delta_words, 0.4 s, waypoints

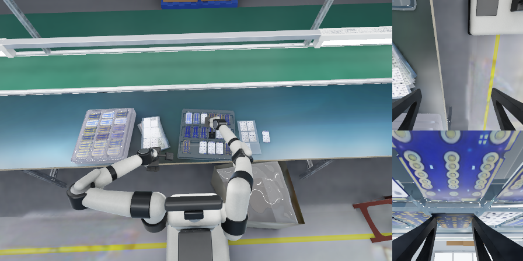R 97 1238 759, 3 81 58, -100 1 4, 43. L -238 1111 407, 2 100 -1, 2 -1 -100, 89. Camera 1264, -1 87 48, 100 1 0

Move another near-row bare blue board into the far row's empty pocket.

R left 1 down 5 tipleft 1 close 4 L right 0
